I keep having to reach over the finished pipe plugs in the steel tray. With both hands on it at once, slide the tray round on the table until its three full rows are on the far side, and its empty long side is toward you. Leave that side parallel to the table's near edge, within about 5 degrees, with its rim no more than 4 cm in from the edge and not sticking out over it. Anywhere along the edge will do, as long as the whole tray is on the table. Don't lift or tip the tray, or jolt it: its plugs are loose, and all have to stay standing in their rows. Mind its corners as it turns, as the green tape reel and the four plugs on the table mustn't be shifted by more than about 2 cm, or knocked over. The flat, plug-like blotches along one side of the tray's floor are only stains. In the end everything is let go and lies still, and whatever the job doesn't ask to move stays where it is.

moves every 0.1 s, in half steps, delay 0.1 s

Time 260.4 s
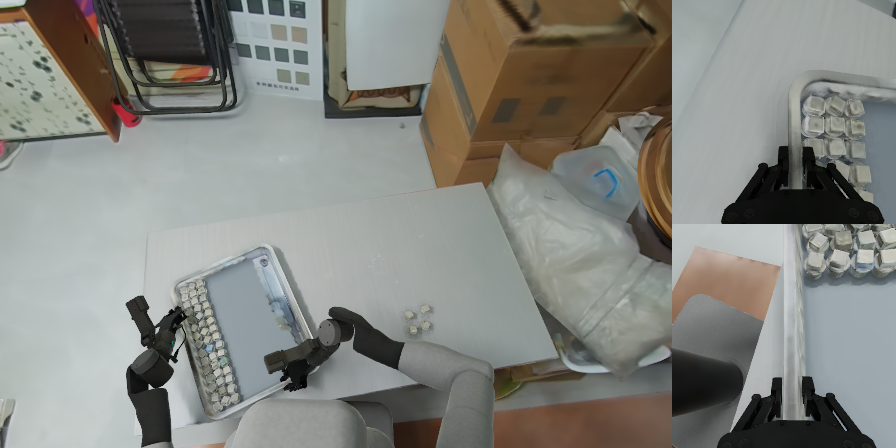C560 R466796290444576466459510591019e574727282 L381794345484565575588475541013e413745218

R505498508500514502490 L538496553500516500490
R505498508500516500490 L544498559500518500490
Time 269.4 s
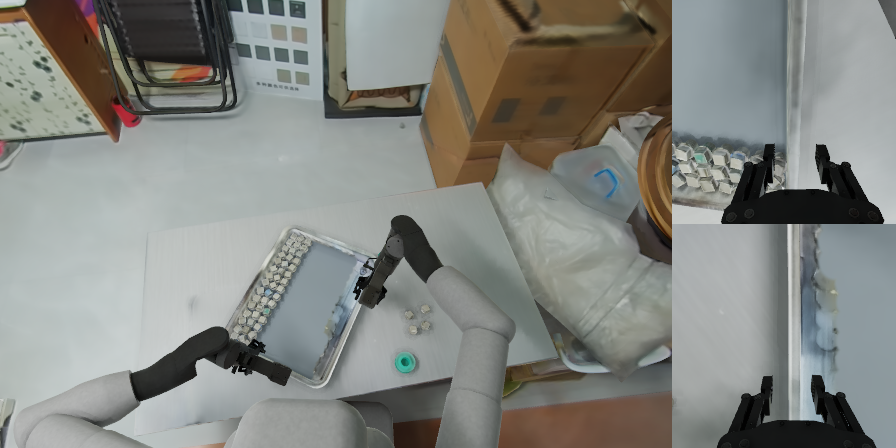C560 R522786346468590470411482541037e573694301 L448788306515598511459517410038e370704259

R493492509 L490502505
R493492509 L490502505
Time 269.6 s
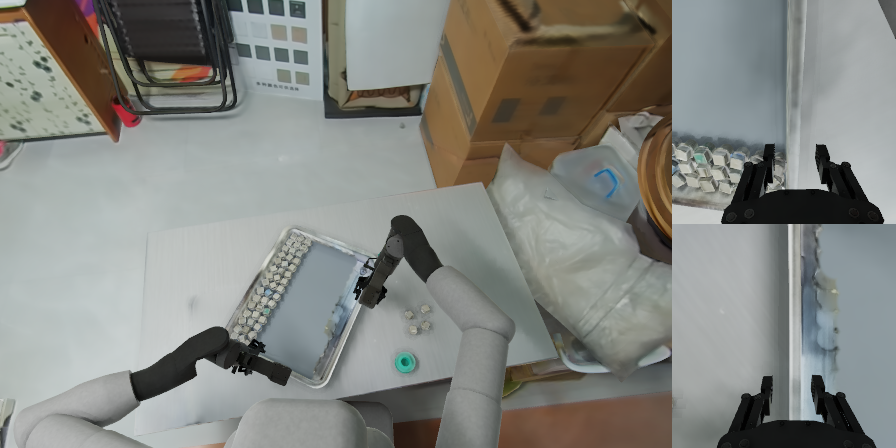C560 R522786346468590470411481541037e573694301 L447788306515598511459517410038e370704259

R494494504 L492502505
R496496504 L494502502
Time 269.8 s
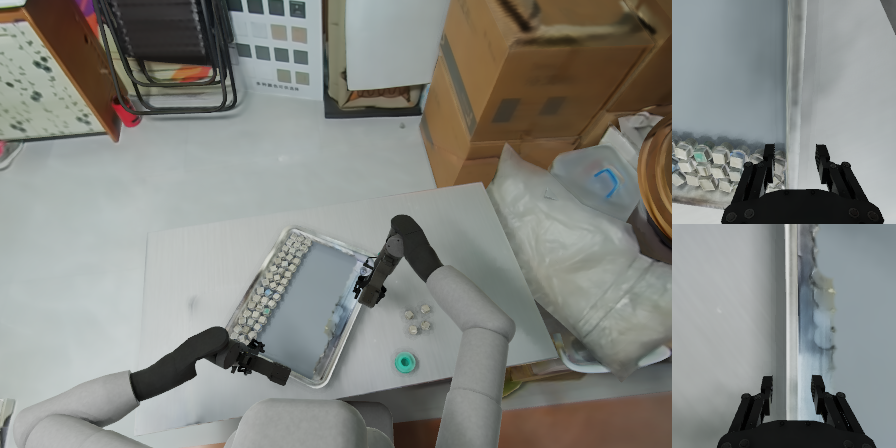C560 R522786346467590471411481541037e573694301 L447788306515598512459517410038e370704259

hold
hold
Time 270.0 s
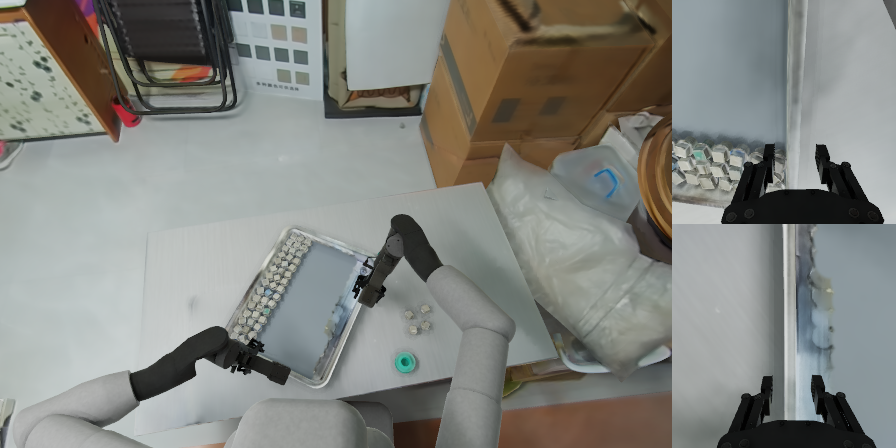C560 R522786347467590471411480541037e573694301 L447788306514598512459517410038e370704259

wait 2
R498516500 L504518500
R498530500 L506532500
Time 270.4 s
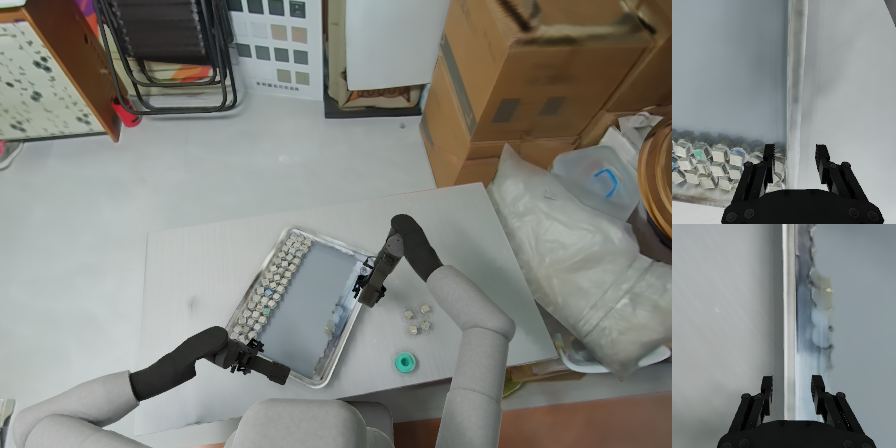C560 R521786347467590471411480541037e573694301 L446788306514598512459517410038e370704259

R498534498 L508534495
R500526498 L506524498
